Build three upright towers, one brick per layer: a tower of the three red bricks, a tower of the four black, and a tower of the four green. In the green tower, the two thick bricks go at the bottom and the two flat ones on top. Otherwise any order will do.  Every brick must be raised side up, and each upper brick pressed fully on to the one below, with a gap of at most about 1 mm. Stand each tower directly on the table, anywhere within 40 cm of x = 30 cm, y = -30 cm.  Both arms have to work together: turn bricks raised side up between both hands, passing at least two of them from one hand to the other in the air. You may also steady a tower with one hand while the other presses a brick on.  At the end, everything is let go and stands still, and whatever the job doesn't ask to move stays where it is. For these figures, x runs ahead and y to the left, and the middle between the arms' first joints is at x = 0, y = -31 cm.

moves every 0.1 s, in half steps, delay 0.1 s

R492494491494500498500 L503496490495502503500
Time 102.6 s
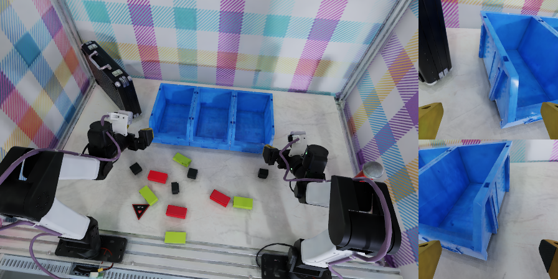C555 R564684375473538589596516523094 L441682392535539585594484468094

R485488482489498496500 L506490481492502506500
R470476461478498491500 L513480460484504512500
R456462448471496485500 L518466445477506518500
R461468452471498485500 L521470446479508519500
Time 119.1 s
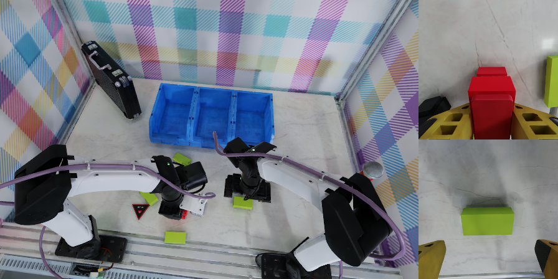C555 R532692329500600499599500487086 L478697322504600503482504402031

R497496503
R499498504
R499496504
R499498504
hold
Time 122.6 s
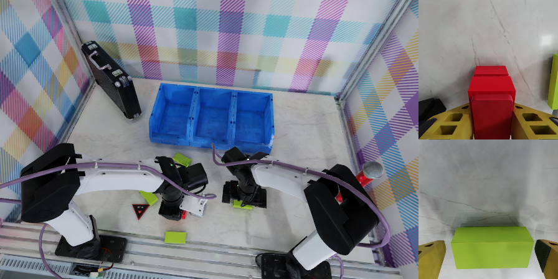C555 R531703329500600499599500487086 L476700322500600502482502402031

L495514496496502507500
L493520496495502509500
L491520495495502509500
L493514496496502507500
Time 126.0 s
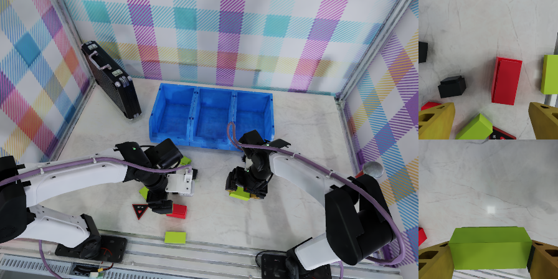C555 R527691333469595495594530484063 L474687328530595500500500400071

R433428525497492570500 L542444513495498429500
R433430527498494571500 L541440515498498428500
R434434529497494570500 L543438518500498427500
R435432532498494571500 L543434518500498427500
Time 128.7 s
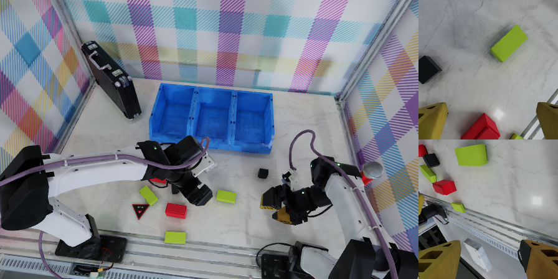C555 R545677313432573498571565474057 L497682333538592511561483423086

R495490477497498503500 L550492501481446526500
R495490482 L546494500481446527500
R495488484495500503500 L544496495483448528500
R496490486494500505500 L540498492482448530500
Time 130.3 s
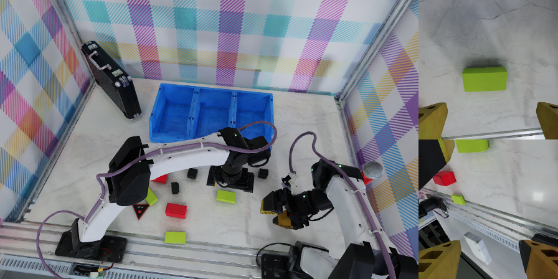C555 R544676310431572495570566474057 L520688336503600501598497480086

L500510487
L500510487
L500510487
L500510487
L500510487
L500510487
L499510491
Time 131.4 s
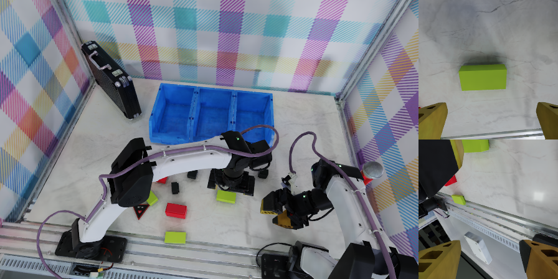C555 R544676310430572495570566474057 L521689334502600500598499480086

hold
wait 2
R508498507501506498500 L497498501499504502500
R514496509501512498500 L497498501499510502500
R534498517503526499500 L497498501501524503500
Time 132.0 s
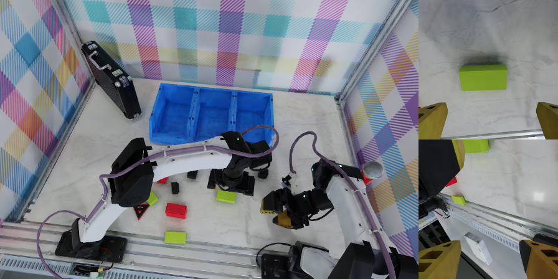C555 R544676310430572495570566474057 L520690334501600500598499480086

R544500520501536498500 L499496502502536501500
R538500514501528498500 L501494503503534499500
R529500509501522498500 L501494504503538499500
R527502509501520498500 L501494503503540499500
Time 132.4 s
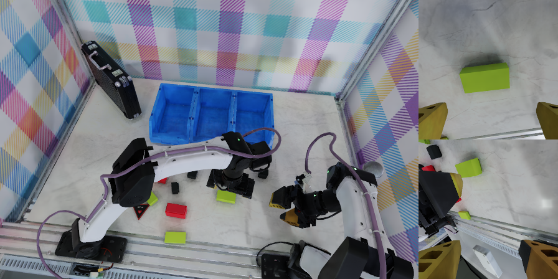C555 R551675314431572509564566461057 L520690334500600500595500468086

R529502509501520498500 L501494503501540498500
R519502506501514498500 L501494503501530498500
R508502501 L501494504501536498469
L501496503501544498469
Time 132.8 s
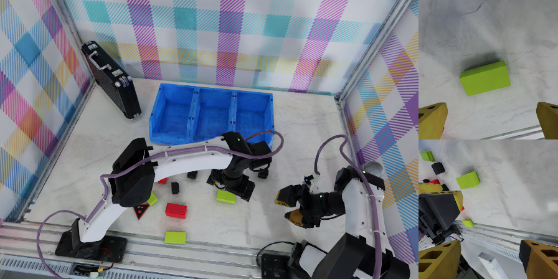C555 R554675316432572516560566455057 L520690334500600500589500454079

L501496503502554501483
L501496503502558501500
L501498503500562500500
L501496504501562498500
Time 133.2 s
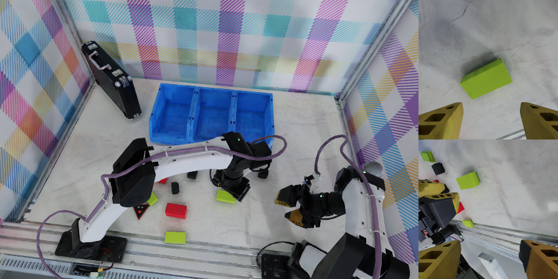C555 R555675316432572516560566455057 L519691334499600500576501435055

L503494505501562498500
L503494503501564498500
L503494503501564498500
L503496503501564498500
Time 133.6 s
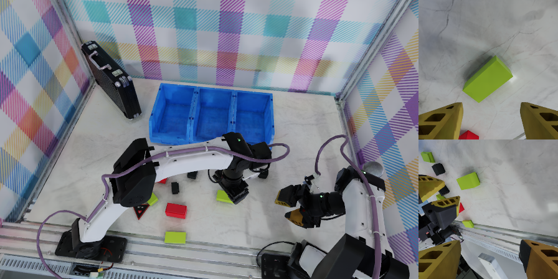C555 R555675316433572517560566455057 L519691334499600500555501417055

R501504498 L503496503501564498500
L503496503501564498500
L503496503501562498500
L503496503501562498500
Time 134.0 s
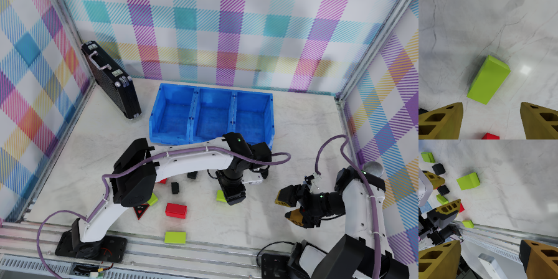C555 R555675316433572517560566455057 L518691334499600501529501404055

L503496503501562498500
R501504498 L503496503501564498500
R499504497 L503502503503558499500
R499502497 L503506503503554499500
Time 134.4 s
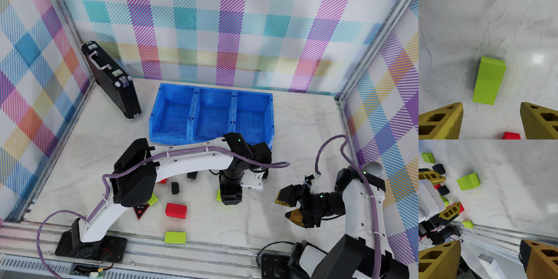C555 R555675316433572517560566455057 L518691334499600501506501400055

R499502497 L503512503501540498500
L501518503501528498500
L501518503501518498500
L505514504501512498500
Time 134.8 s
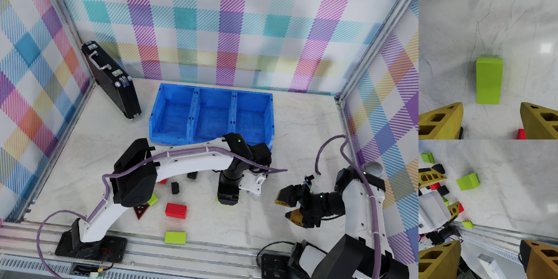C555 R555675316433572517560566455057 L517692334498600501485501401055

L509506505501508496500
L511504506500506494500
L511502506500504494500
L511502506500504494500
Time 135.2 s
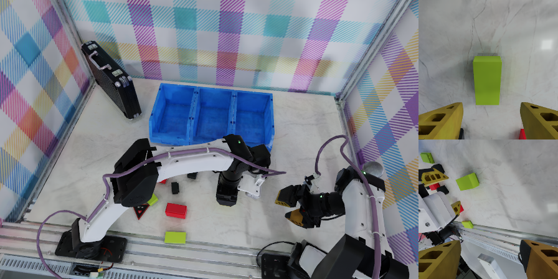C555 R555676316433572517560566455057 L517693334497600501483501401055

L510502501499504496500
L506502500
L504502499
hold
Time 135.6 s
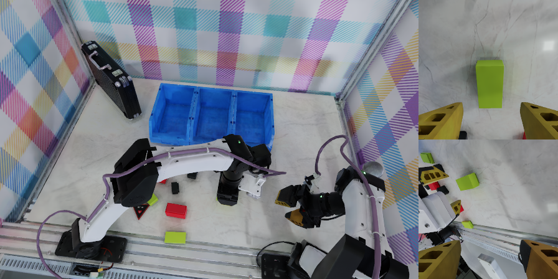C555 R555676316433572517560566455057 L518693335499600502481502402055

hold
hold
hold
hold
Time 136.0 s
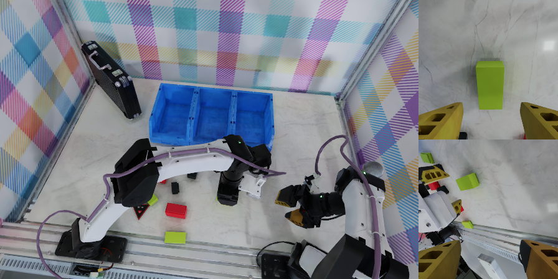C555 R555676316433572517560566455057 L518694335499600502480502402055

hold
L499508502
L499516502
L497528501
L495536503
L495536503
L499530504
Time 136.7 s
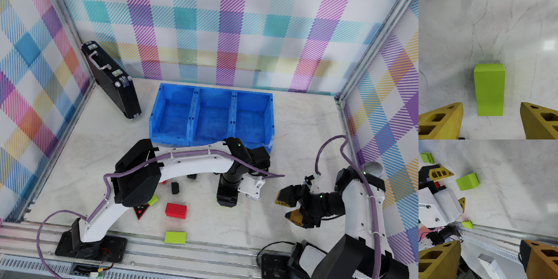C555 R555676316433572517560566455057 L518697335499600502480502402055

L499524504
L498522506
L499522504
L497524503
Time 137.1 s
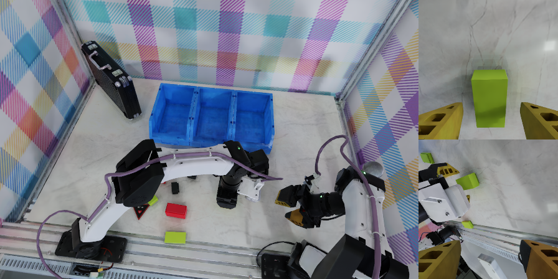C555 R555676316433572517560566455057 L518701335499600502480502402055

L497518503
L494512505
L497506503
L495506503
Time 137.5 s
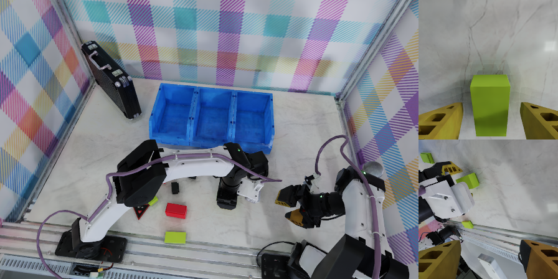C555 R555676316433572517560566455057 L518703335500600502480502402055

L495506503
L493506502
L493504502
L495502503
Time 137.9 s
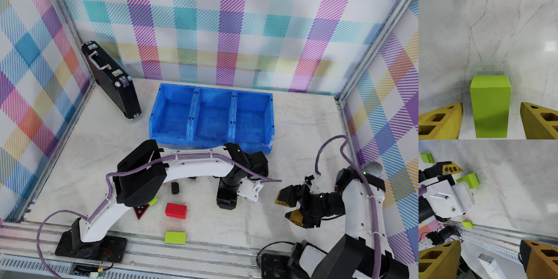C555 R555676316433572517560566455057 L518703335499600502480502402055

hold
hold
hold
hold
L501500498
L503500499
L503502499
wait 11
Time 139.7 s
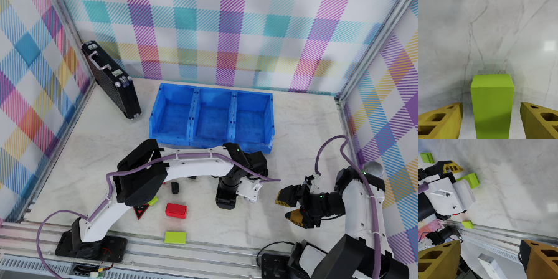C555 R555676316433572517560566455057 L518704335499600502481502402055

L502498501500498500480
L502500501500498500480
L502498501500498500489
hold
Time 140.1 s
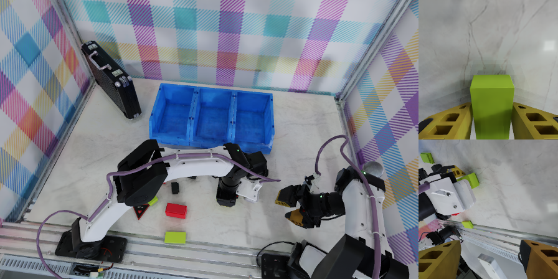C555 R555676316433572517560566455057 L517704335499600502481501402036

L502496501
L502496501
L502496501501498498488
L502496501501498498488
L502496501501498498493
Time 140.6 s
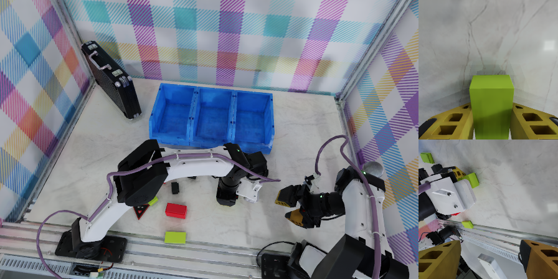C555 R555676316433572517560566455057 L517704335499600502481501402031

L502496501501500498494
L502496501500500500494
L502496501500500500504
hold
L502486501501500498500
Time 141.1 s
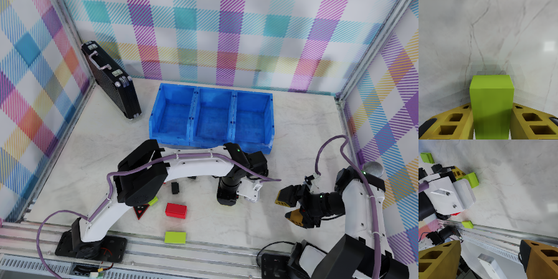C555 R555676316433572517560566455057 L518704336499600502481502402031

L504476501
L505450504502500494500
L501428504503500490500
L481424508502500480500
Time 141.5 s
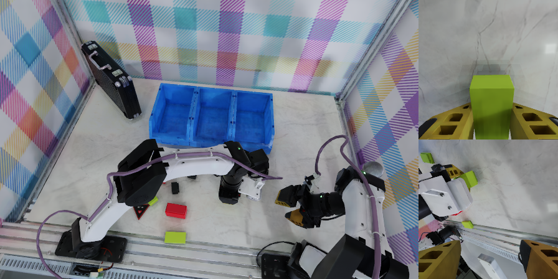C555 R555676316433572517560566455057 L520702336502600503481503402030

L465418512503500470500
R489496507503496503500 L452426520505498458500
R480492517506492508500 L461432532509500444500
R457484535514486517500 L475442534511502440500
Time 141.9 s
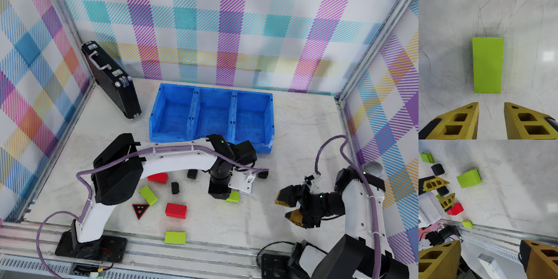C555 R554676315433572516560566455057 L511694337511599502485504401025

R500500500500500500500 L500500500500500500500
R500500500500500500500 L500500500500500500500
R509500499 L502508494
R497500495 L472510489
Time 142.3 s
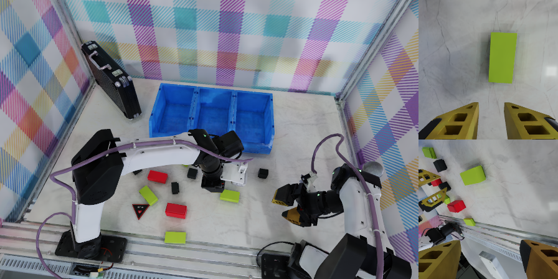C555 R553675316431571515560568457057 L510692340521598503488506401025

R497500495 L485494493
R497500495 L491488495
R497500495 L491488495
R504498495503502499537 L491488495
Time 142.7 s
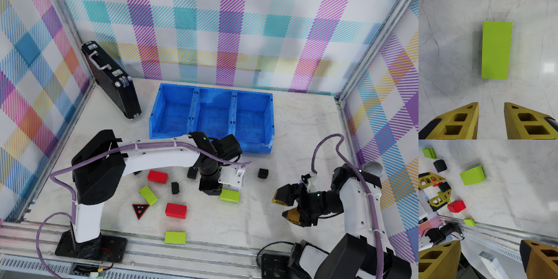C555 R553675316431571515560567456057 L508694339519598502487504401025

R512498495505506497537 L492486498
R535494494511520493521 L497484501
R554494494514532490500 L499490502
R566494490517540486500 L509496499502502507500
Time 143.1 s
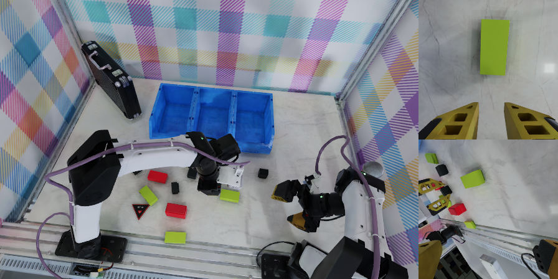C555 R556675316433571522558568454093 L508692338520598502487505401025

R567496488515540486500 L520498496502504513500
R568498484512540487500 L549500490502506526530
R568498484510540488500 L573516483501508538530
R546500487507526492500 L546536481498506539516
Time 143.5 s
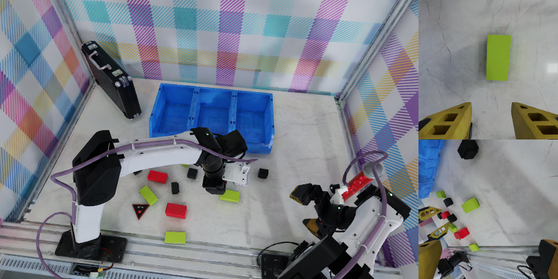C555 R568674315448573544548568445093 L514687339520598505485508401046

R545500489506526494500 L509554480496502539500
R552500487504530495500 L480556483494500538500
R572502485503544499500 L487542494498500527500
R576502486499544502500 L492538499498498520500
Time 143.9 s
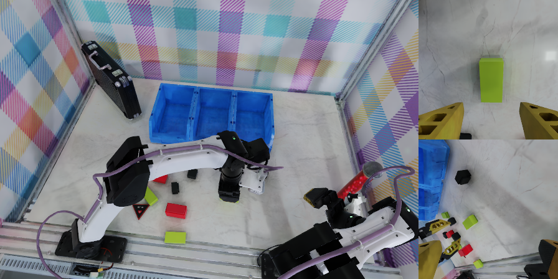C555 R576674313460573555539568438093 L521690336508600503481505402054

R555500492499528502500 L487534496499500516500
R554500494499526502500 L491530495498500514500
R561498494500528500500 L495530496498500512500
R569496493499532497500 L495530496498500512500
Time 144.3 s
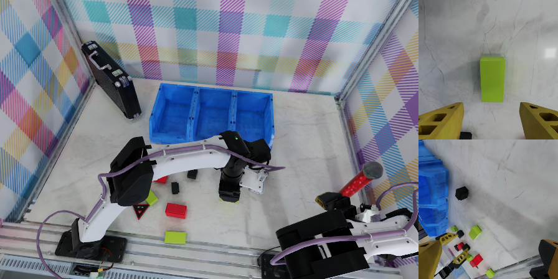C555 R582675311465572560523569431093 L520691336506600503482504402054

R562494497499524496500 L495526496498500512500
R556494497499524496500 L495518496499500508500
R552496496501524498500 L499506497
R552496496501524498500
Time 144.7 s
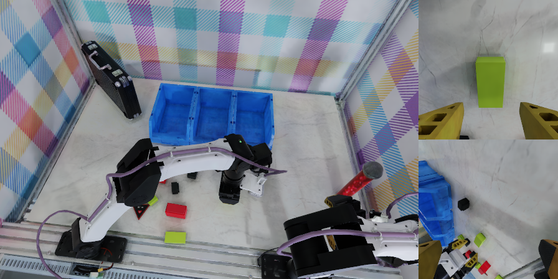C555 R587675310470571563512569428093 L520695336500600502482502402054

R551496497501524498500
R551494497501522498500
R547494498501520496500
R539494498503524499500
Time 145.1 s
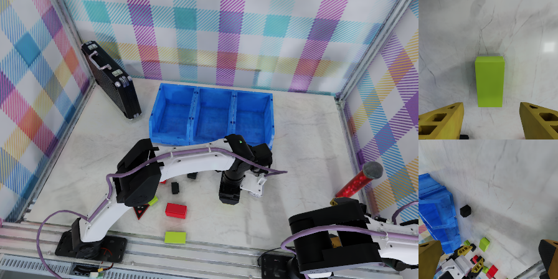C555 R590676309473571565503568426093 L519694336500600502482502402054

R528494496501530503500
R524494497502526501500
R521494500503518497500
R518496504506512495500
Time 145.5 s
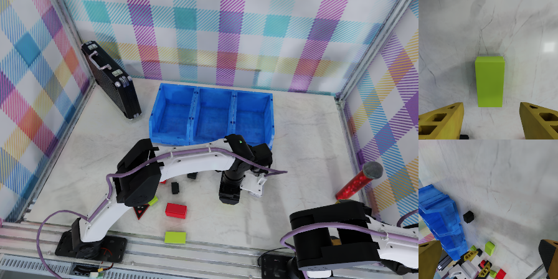C555 R592676308477572566494566426093 L519694336500600502482502402054

R517498505506510495500
R517498505506508495500
R515498505506508495500
R513498504504506495500
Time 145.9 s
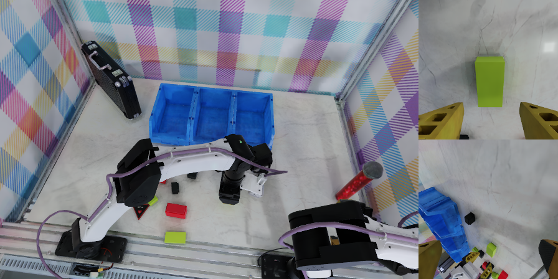C555 R593675308478571567492567426093 L520694336500600502482502402054

R510498503503504497500
R506498502
hold
hold
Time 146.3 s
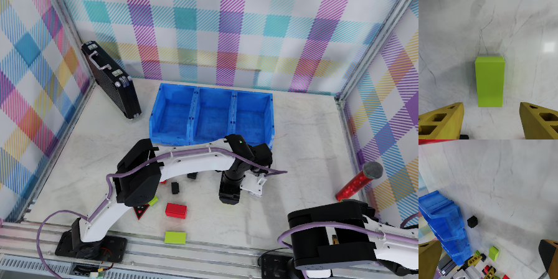C555 R594675308481571568491568427093 L520694336500600502482502402054

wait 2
L500508500
L502518501
L502530501
L502540501
L500548500
L500548500
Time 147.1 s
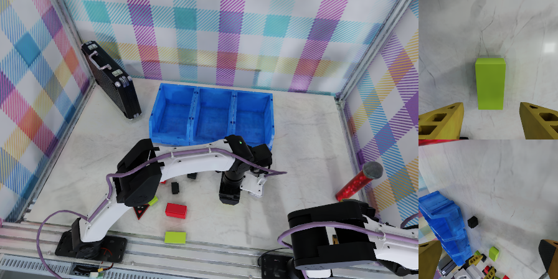C555 R594675308481571568491568427093 L520696336500600503482503402054

L502544501
L504540501
L502538501
L500540500
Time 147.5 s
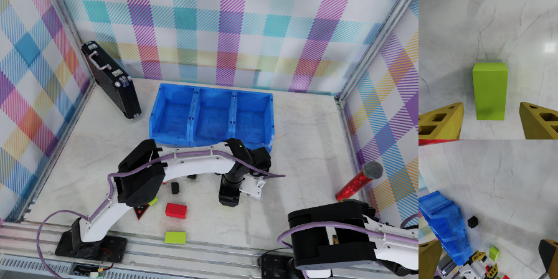C555 R594675308481570568491568427093 L520699336500600503482503402054

L500538500
L500532500
L500526500
L498522499
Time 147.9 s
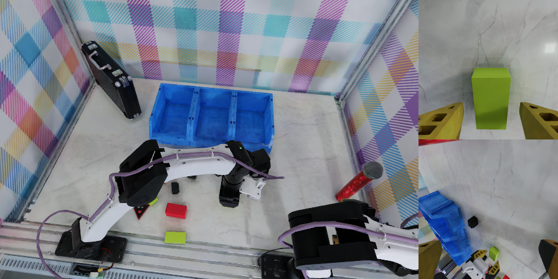C555 R594675308481570568491568427093 L520702336501600503482503402054

L496522499
L496518499
L498512499
L502506501
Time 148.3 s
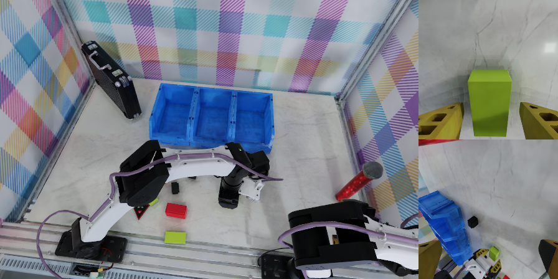C555 R594675308481570568491568427093 L520704336500600502482502402054

hold
hold
hold
hold
